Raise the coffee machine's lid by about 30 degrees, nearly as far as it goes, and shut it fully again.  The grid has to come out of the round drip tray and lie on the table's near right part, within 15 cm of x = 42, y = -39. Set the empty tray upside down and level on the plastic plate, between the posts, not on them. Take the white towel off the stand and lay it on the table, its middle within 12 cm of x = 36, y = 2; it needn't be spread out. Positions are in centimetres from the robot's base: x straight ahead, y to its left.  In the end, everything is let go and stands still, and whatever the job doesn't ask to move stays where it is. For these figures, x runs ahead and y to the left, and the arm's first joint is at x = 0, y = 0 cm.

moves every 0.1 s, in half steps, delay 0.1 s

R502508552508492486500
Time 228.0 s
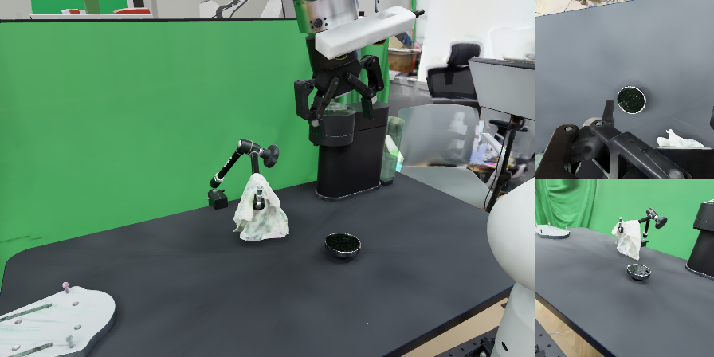C524 R535547403526596508410527467084e586466300

R503516602517486474500
R503524646525480463500
R498528669526480457500
R492528680528480456500
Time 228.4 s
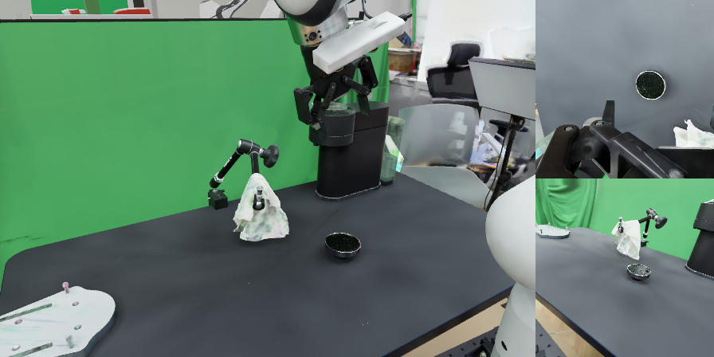C524 R537549415537591520417542464084e582464307

R488528684528480456500
R486526685526480457500
R484526686527480459500
R484526689528480461500
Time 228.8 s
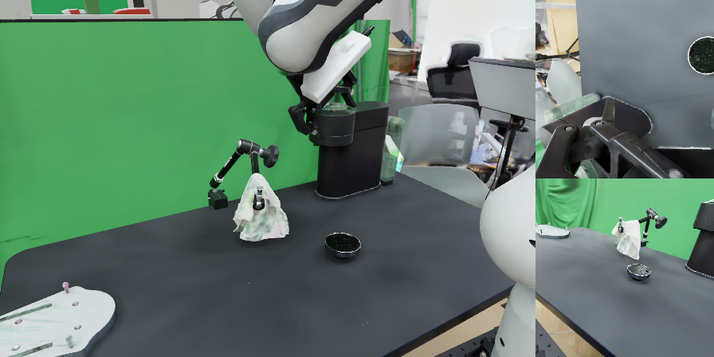C524 R538553440554575538435566463084e573463326

R484526689528480461500
R484526686530480460500
R488526684530482460500
R489524679530482460500
